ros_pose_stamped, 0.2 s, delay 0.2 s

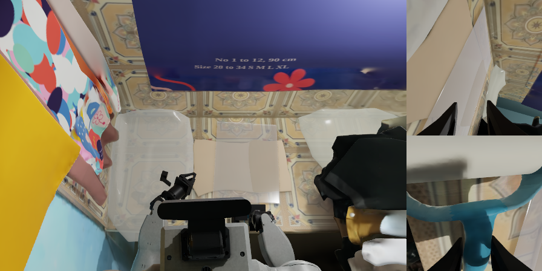R 315 -225 32, 30 -2 -95, 95 -5 30, 27. L 472 29 110, 71 -60 -37, 29 -24 93, 30. Camera -19 8 1353, 49 -2 -87, -4 -100 0
right_pose: {position: {x: 0.3150, y: -0.2253, z: 0.0319}, orientation: {x: 0.716, y: 0.681, z: 0.103, w: 0.113}}
right_gripper: {position: 0.0274}
left_pose: {position: {x: 0.4723, y: 0.0292, z: 0.1102}, orientation: {x: 0.752, y: 0.348, z: 0.234, w: 0.509}}
left_gripper: {position: 0.0298}

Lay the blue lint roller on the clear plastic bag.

right_pose: {position: {x: 0.3332, y: -0.2264, z: 0.0712}, orientation: {x: 0.716, y: 0.682, z: 0.101, w: 0.111}}
right_gripper: {position: 0.0000}
left_gripper: {position: 0.0302}
